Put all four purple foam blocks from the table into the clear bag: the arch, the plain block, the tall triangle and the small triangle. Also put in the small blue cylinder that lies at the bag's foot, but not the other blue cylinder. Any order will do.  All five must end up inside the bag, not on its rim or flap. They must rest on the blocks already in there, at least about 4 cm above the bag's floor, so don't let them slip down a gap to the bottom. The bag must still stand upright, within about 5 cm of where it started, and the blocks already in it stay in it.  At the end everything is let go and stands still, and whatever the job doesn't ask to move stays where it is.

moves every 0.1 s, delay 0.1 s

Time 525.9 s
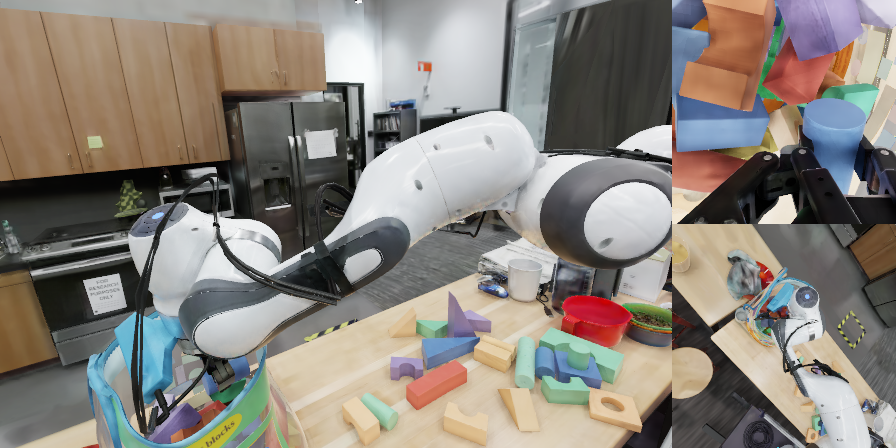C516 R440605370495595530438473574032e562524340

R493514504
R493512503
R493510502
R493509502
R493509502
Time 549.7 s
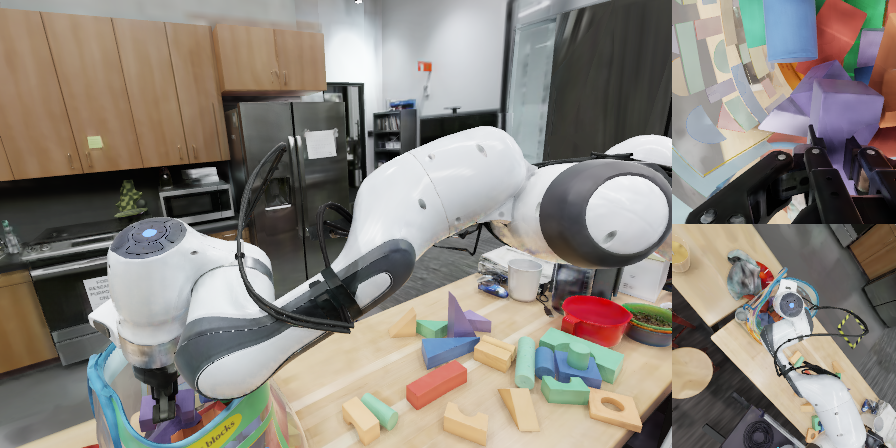C516 R423602356471591529534539414017e560527341

R503500500
R503500500
R503500499
R503500499
R503500499
R503500500
R503500500
R503500500
R503500500
R503499500
R503499500
R502498500
R502498500
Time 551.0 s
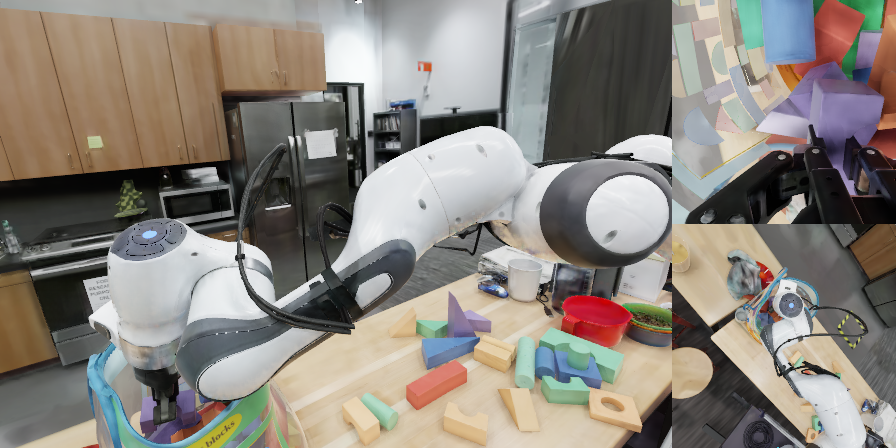C516 R424602355471591529534538414017e561526341

R502499500
hold
hold
hold
hold
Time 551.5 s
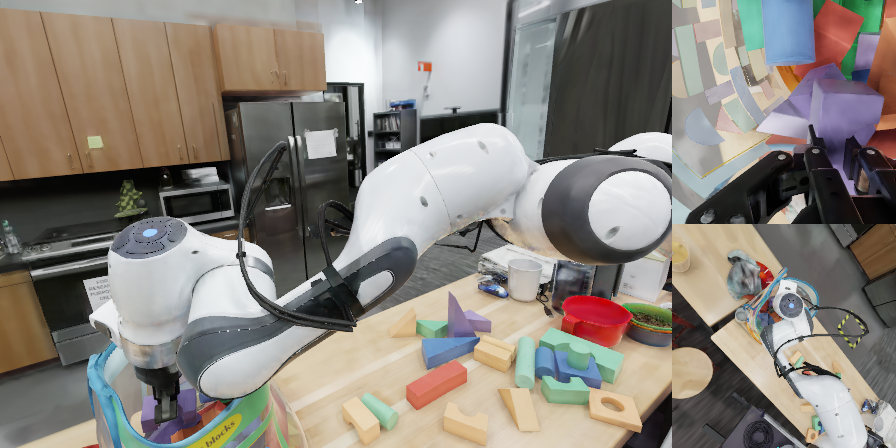C516 R424602355472591530534538414017e561526341

hold
R499500500500501500533
R499500500500501500533
R499500500500501500532
R499500500500501500524
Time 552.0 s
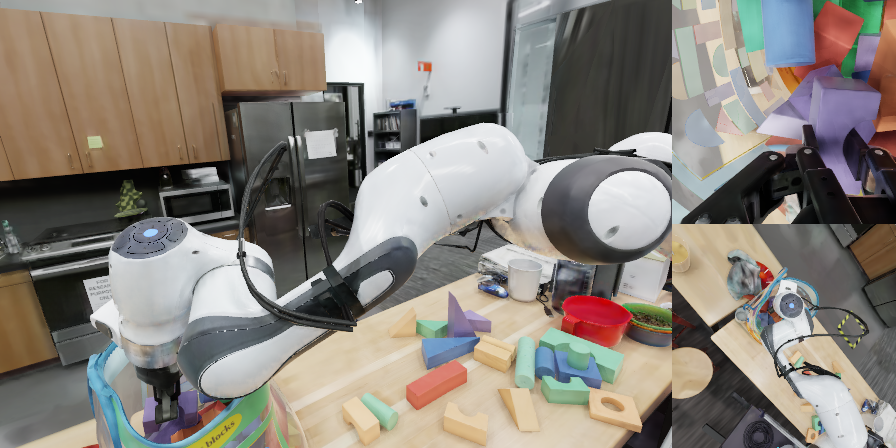C516 R424602355472591529534538414034e561526341

R499500500500501500516
R499500500500501500507
hold
hold
R498499500
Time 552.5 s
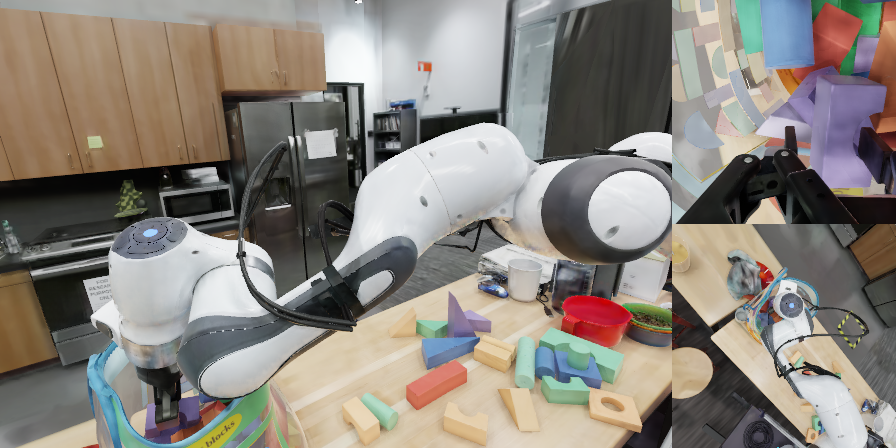C516 R425602356472591530534538414050e561526341

R498499499
R498500499
R498501499
R498501499
R499502500
R499502500
R499502500
R499502500
R499502500
R498501500
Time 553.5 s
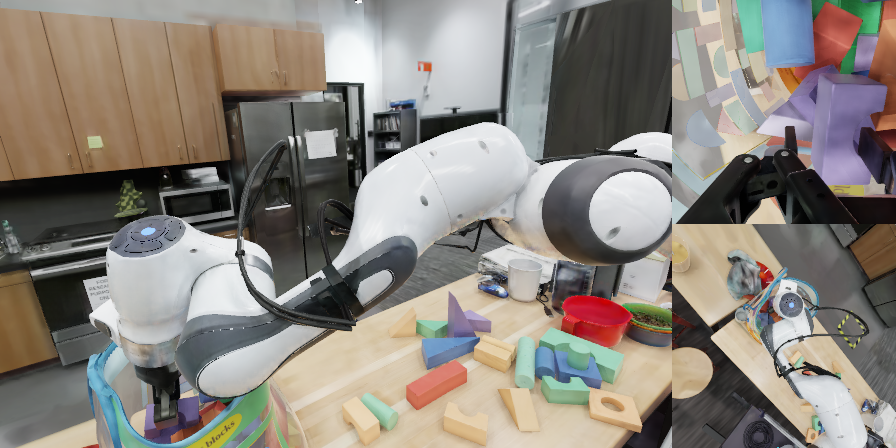C516 R424602355472591530534538414050e561526340

hold
hold
hold
hold
hold
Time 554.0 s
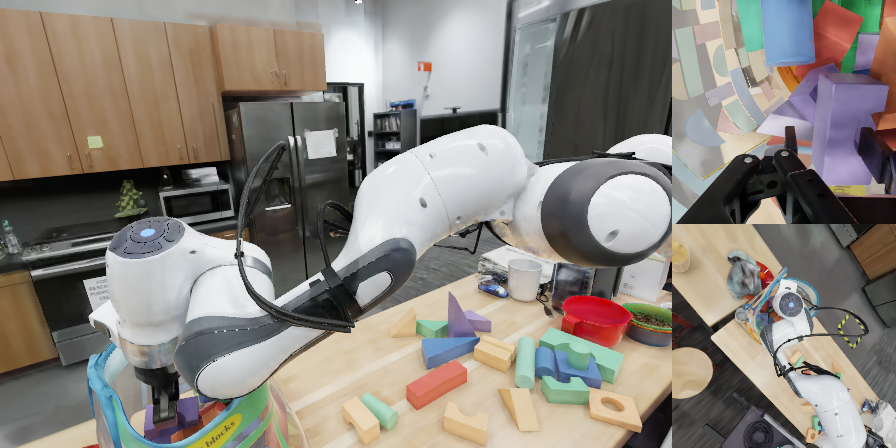C516 R424602355472591530533538414050e561526340

hold
R504487496
R508474491
R517454485
R526436481
R539427481
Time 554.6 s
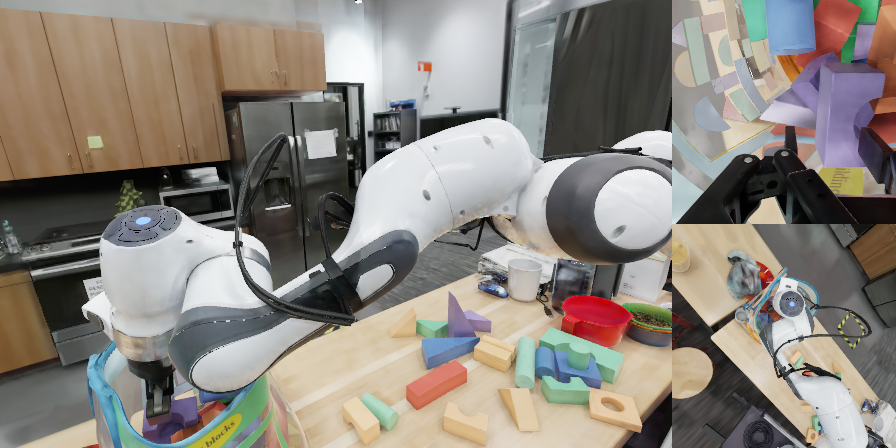C516 R424591352470591529533539414050e564520339

R550425482499500499500
R546448488
R555455494498500500500
R563458499497501501500
R573459505496501503500
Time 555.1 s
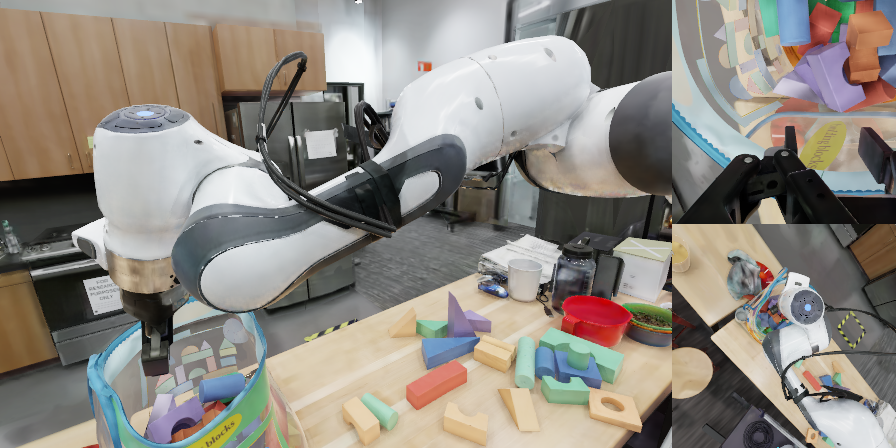C516 R433571348469591528532537413050e574504338

R581457509495501505500
R569471507497500504500
R567482509499499503500
R564491508499498503500
R563494509499497503500
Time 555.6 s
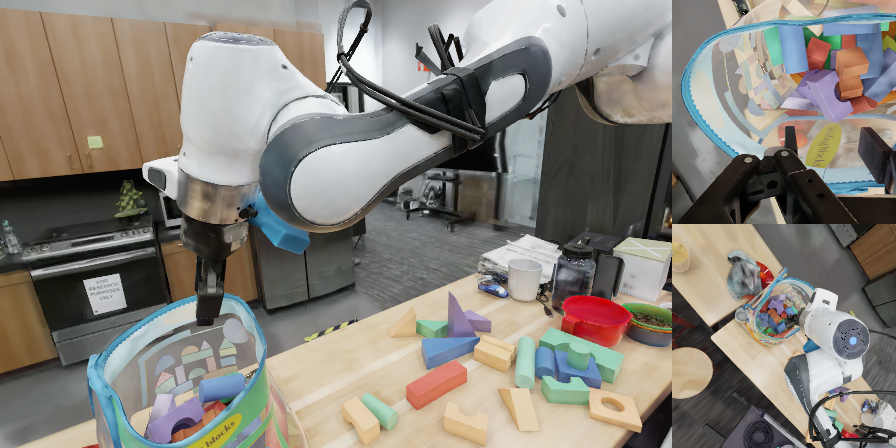C516 R451557353465591523526533409050e592488339

R553496508499497503500
R555496511500497503500
R556498513500498503500
R560499516499498504500
R551500513500498503500
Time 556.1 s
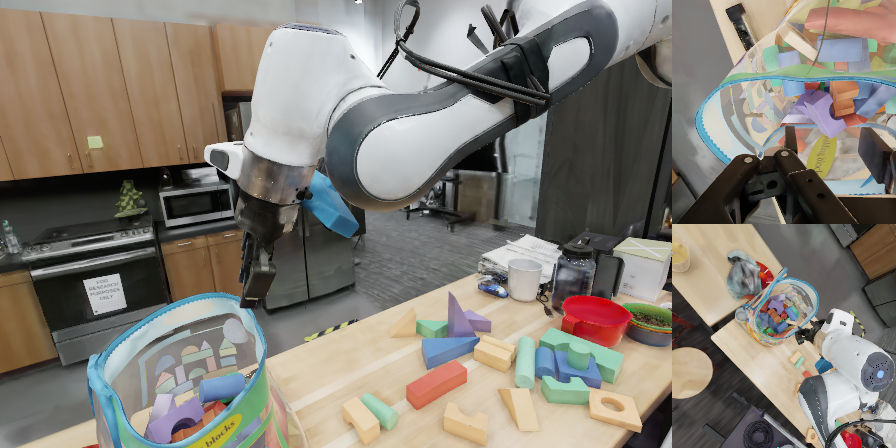C516 R465555358462591519525530408050e606480337

R553501516501498504500
R554503517501498504500
R558505520500498504500
R551505517501498503500
R552506518501498504500
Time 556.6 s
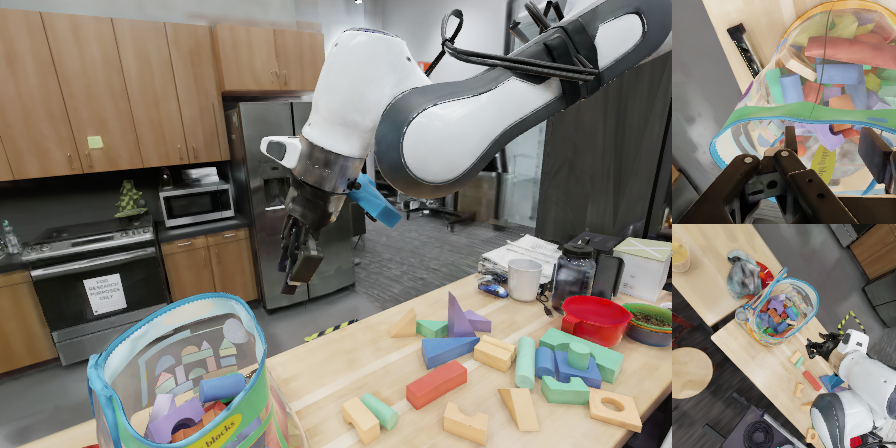C516 R478555365459590515523527406050e619476333

R552507519501499504500
R556509522501499505500
R548508518502499504500
R550510518502499504500
R550511518501499504500
